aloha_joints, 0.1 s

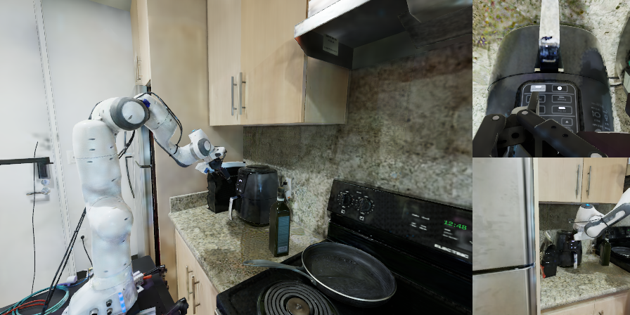R joints 5 -5 13 -129 -31 151 49, 602 166 260, 53 -10 -84, 17 99 -1, 87. Camera -43 -743 558, 61 78 -14, 79 -62 0
[0.092, -0.080, 0.220, -2.249, -0.544, 2.641, 0.863, 0.99]

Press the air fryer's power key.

[0.073, -0.118, 0.210, -2.328, -0.607, 2.725, 0.905, 0.99]
